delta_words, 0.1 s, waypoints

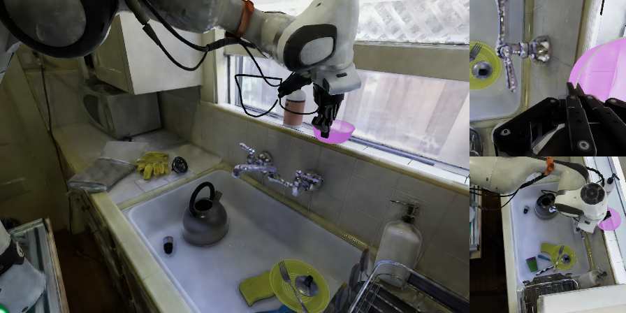R 265 248 617, 21 94 25, 64 -33 70, 3. Camera 559, 1 47 88, 100 -1 0

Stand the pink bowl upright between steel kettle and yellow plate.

R right 1 down 4 away 1 tipaway 0 close 3
